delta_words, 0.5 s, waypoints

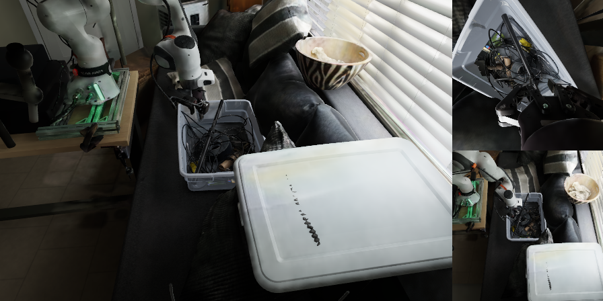R -126 678 1016, 3 98 20, -81 -9 58, 45. Camera 624, 0 66 75, 100 0 0

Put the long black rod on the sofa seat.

R right 29 down 154 away 3 tipaway 18 ccw 22 tipright 14 open 1
